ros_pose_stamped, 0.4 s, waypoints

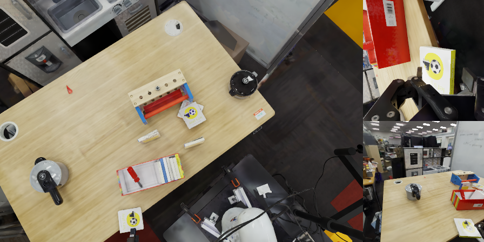R 281 345 38, 64 -46 -61, -49 37 -79, 62. Camera 368 15 1044, 14 -12 -98, -66 -75 0
pose: {position: {x: 0.2813, y: 0.3448, z: 0.0379}, orientation: {x: -0.406, y: 0.801, z: -0.390, w: 0.202}}
gripper: {position: 0.0623}

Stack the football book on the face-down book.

pose: {position: {x: 0.2992, y: 0.3507, z: 0.0245}, orientation: {x: -0.435, y: 0.785, z: -0.386, w: 0.213}}
